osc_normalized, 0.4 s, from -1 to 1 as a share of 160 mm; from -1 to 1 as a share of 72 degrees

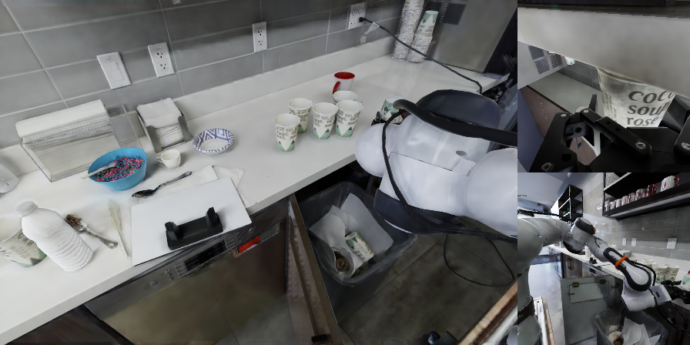R 657 -343 59, 79 -57 24, 58 81 1, 88. Camera 173 502 538, 66 -36 -66, -52 -85 -6

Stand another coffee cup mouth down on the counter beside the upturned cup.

[-0.043, 0.031, 0.006, 0.000, 0.000, 0.000, -1.00]
